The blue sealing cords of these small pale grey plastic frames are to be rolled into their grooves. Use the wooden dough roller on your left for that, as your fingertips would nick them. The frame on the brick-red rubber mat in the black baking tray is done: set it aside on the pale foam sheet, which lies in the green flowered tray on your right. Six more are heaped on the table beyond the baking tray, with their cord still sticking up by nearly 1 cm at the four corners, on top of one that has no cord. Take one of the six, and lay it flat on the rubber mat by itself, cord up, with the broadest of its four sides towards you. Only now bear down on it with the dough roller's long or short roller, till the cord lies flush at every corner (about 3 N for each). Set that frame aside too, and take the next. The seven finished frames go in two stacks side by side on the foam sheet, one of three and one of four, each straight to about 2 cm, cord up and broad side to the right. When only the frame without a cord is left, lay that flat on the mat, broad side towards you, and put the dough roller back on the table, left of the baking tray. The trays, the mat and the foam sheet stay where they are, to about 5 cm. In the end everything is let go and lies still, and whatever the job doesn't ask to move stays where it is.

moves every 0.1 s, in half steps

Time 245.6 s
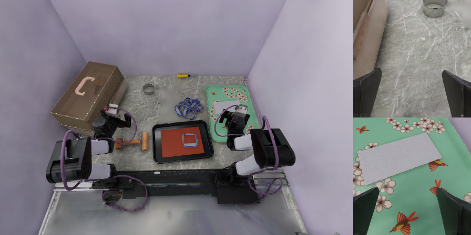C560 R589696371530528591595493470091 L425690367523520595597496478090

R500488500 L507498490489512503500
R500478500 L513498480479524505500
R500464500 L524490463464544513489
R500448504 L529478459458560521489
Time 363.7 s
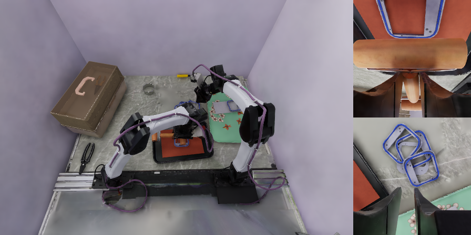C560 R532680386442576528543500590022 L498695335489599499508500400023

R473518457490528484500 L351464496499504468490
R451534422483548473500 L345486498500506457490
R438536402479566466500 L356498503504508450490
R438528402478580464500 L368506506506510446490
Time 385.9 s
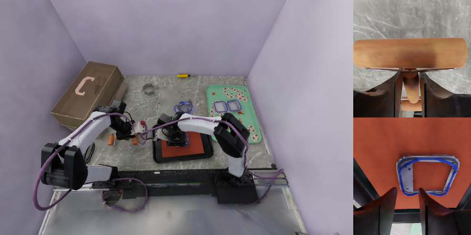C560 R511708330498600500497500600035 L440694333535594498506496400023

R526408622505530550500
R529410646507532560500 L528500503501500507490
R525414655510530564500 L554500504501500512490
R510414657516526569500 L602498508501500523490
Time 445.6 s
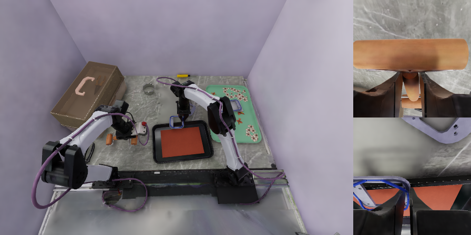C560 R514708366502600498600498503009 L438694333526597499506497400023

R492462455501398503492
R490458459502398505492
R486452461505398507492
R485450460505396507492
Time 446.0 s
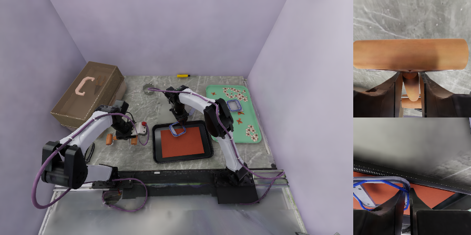C560 R512710358504600496584498554009 L438694333526597499506497400023

R484450458504396509492
R481452463504398509492
R484450467506398510492
R482448470505400512492
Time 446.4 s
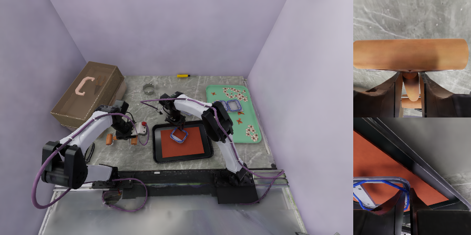C560 R509711351506600496550500587009 L438694333526597499506497400023

R480450469505398512492
R482460475505408512492
R483474480505418512492
R488490489506438510492
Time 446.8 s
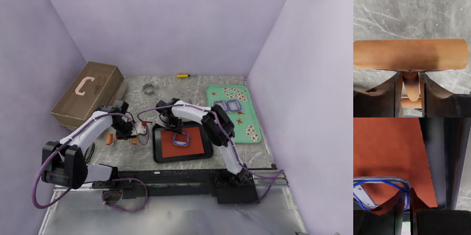C560 R508712345505600497510502600009 L438694333526597499506497400023

R488502501506456510492
R487490507506472510492
R486476509505484512492
R489474508504490509492
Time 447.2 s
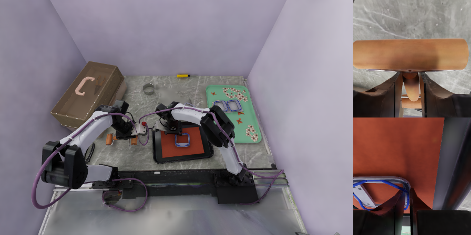C560 R508714344506600498497502600009 L438694333526597499506497400023

R489474508506492510492
R487474507506494510492
R487474507506494510492
R489474508504496509492
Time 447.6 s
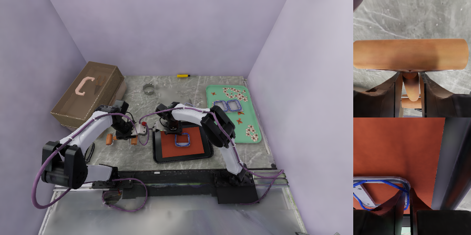C560 R508714344504600499495502600009 L438694333526597499506497400023

R490474506503498506492
R497476501
R500484496
R502490496
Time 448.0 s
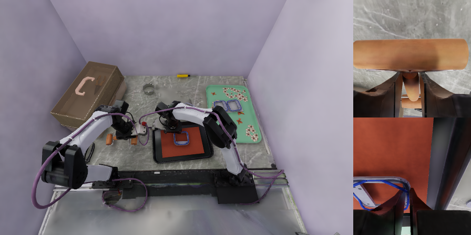C560 R506712346500600502493498600009 L438694333526597499506497400023

R503494495
R503496495
R500496496
hold
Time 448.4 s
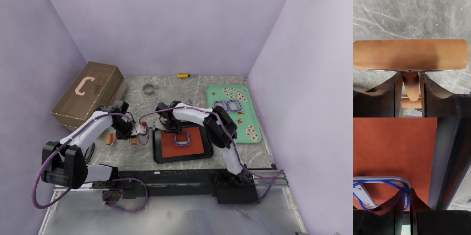C560 R507711345502600501493499600009 L438694333526597499506497400023

R496498500
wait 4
R500510500
R499516502
R499520502
R499524502
R500526500
R500528500
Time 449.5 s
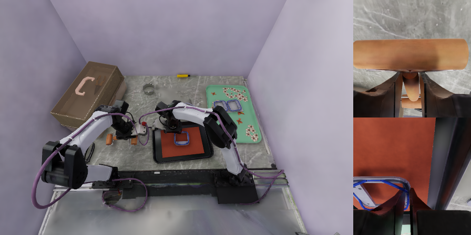C560 R506711346501600501493499600009 L438694333526597499506497400023

R501528498
R504528497
R505526496498502499515
R505528496496502498515
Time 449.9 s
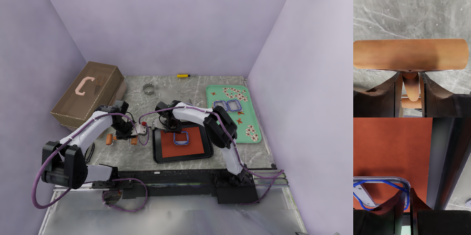C560 R505711346500600502493498600015 L438694333526597499506497400023

R507526495497500496513
R508524493
R508518493
R506512497
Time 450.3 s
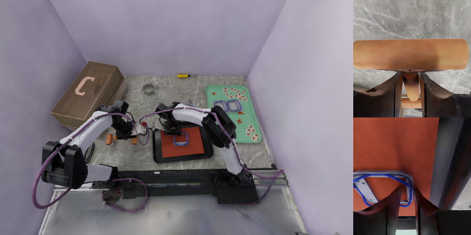C560 R506714345501600500493500600022 L438694333526597499506497400023

R503502499
R502486501
R500472500
R502456501
R498440504
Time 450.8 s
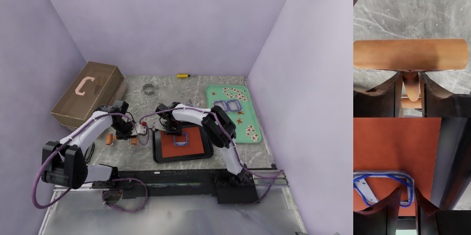C560 R506714345501600500493500600022 L438694333526597499506497400023

R508422520501508512500
R516408538503514524500
R543398577505528546500
R569388613509538561500
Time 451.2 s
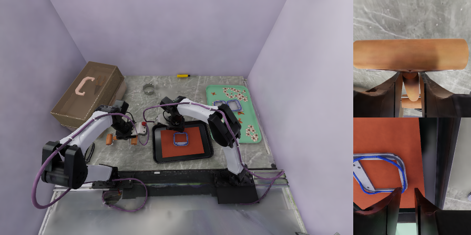C560 R511706351492600499503502600022 L438694333526597499506497400023

R586390633512544572500 L527500501499500506490
R582400640519540576500 L555498502499500511490
R567408635524534576500 L603498506500498521490
R557410629528530576500 L637496515502492526490
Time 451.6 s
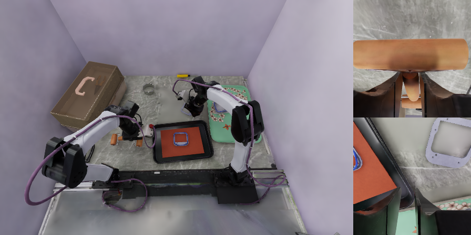C560 R527696370467594509530502595022 L445694332522598496501495400023

R535414609531522566500 L656498525506486532490
R522418591532516555500 L663498529508480536490
R498430555527506539500 L657498528508476536490
R480438530520498526500 L646498523508476536490
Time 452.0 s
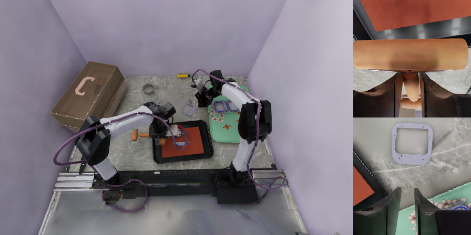C560 R536691385447581524544502590022 L478694335506600497499498400023

R477446513516496517500 L606510513506478532490
R482450509514496512500 L571522506504480531490
R486452509515496510500 L534534500501484528490
R489452508513496509500 L520538501503486524490
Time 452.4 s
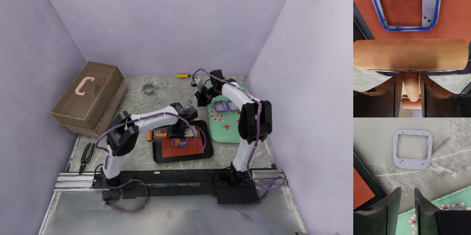C560 R535690386445579525544503590022 L494697336497600499504499400023

R490458506511498508500 L505526503502490517490
R493470505509498505500 L496512503502494513490
R495488504 L494502503503496508490
L493498505503498506490
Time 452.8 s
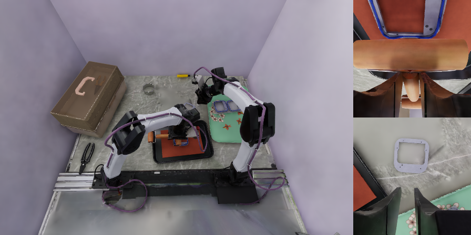C560 R533683386441576528543499590022 L495700336492600498508499400023

R501504503 L494498503503498506490
R501504503 L494500503503498506490
R502504501 L494500503502498505490
R501504503 L495502502
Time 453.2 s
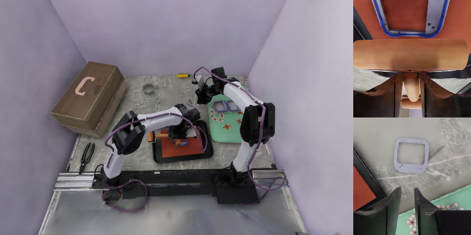C560 R533683386441576529543499590022 L495700337491600500509500400023

R501504503 L496504500
R501504503
R502504501
R502504501
R501504503
R502504501 L495514502497504505490
R502504501 L488530505494506508490
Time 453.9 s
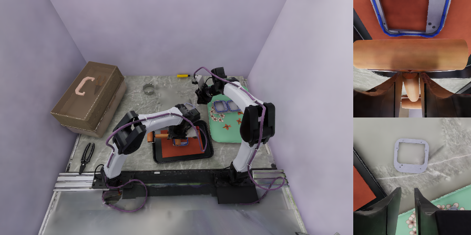C560 R533683386441576529543499590022 L494701337488599499509500400023

R501504503 L486542502492506511490
L487548500491506513490
L480552494488506514490
L475556491487506516490
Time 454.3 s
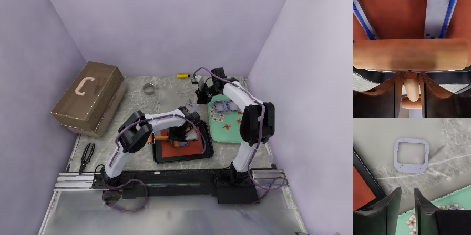C560 R533684387441576528543499590022 L493707336483598496508497400023

L464556486486504518490
L454566480484504521490
L446558478483504520490
L443554479484504517490
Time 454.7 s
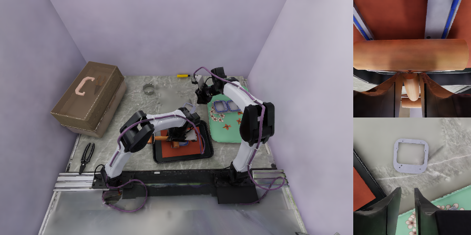C560 R533684387441576528543499590022 L492708336480598495508497400023

L461526489490504506490
L479498498497504496490
L504482505500504491490
L524466510506502485490
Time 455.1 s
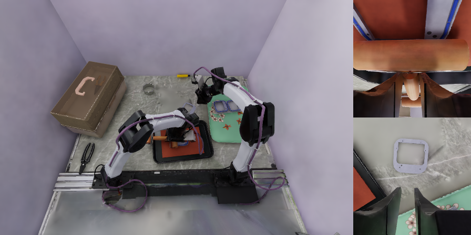C560 R533684387441576528543499590022 L490708336479598496507497400023

L539466511506502485490
L555466511505502487490
L571472508501502489490
L578488498
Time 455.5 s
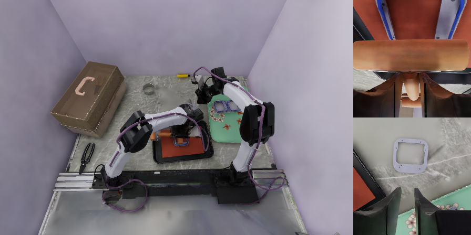C560 R533684387442576529543499590022 L497703340486599501507502400023

L565506489493500501490
L550510483491498504490
L521506482490498506490
L503502486493498505490
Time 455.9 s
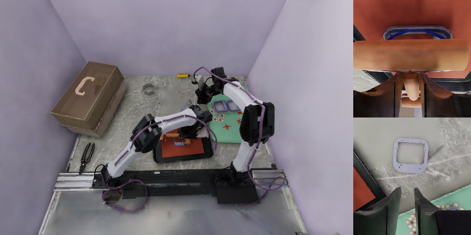C560 R534684387442576528543499590022 L508705340486599500506501400023

L491510486492498507490
L487520486491498509490
L484544483489498512490
L481560481486500518490
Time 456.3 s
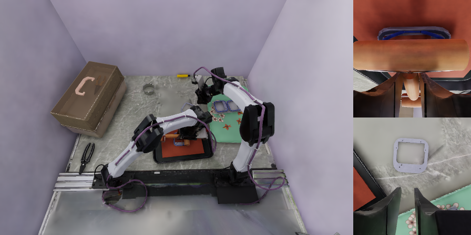C560 R534684387442576528543499590022 L507706339482598498506499400023

L482566479486500518490
L480578474483500520490
L486576475484500518490
L497564476485500515490
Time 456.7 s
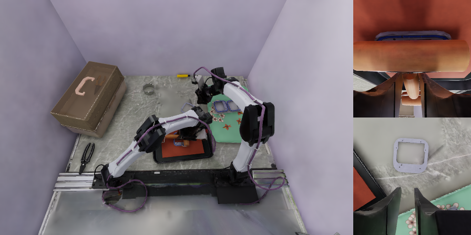C560 R534684387442576528543499590022 L506708339477597497506498400023

L510528485492498503490
L520492492498498490490
L511470497501500480490
L503446499507500474490
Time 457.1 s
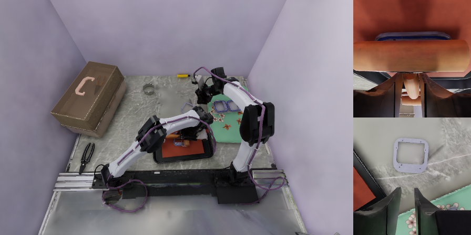C560 R534684387442576528543499590022 L507708339476597497506498400023

L481430497506500476490
L463410497504500480490
L431406498505500478490
L395412497502500479490
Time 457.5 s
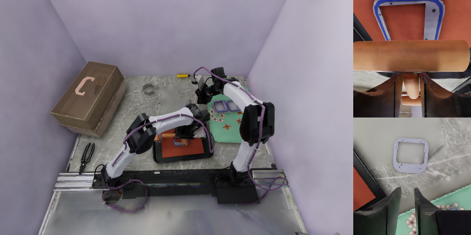C560 R534684387442576528543499590022 L500698336484599499507500400023

R485508476495514493500 L352444494499502472490
R470518455490528484500 L340466500500502462490
R447530420482548475500 L338492499502506454490
R437534397479564466500 L348506502505508448490
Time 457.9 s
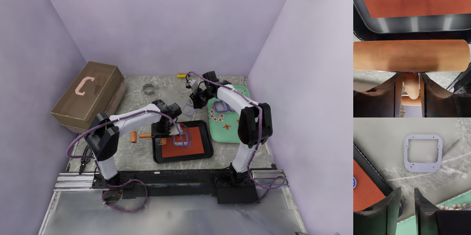C560 R527689379452584526550502586022 L470692334495600496512497401023

R437526392477578463500 L362512504506512446490
R446524397477588463500 L371516505507514447490
R456534394468596465505 L402514505506518454490
R463540390462600464505 L433512503507522461490
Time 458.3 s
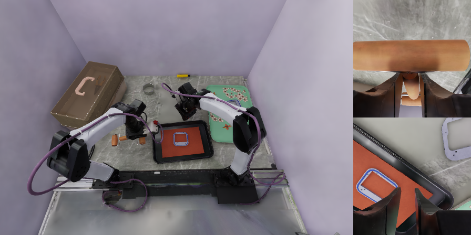C560 R513694361475594525574502567025 L445693333514599497516495401023

R457544392457600466505 L478510502506524471490
R453548387453598469500 L505510503505522478490
R461544389455592474500 L518508500504516484490
R467538395457586478500 L518508500505512487490
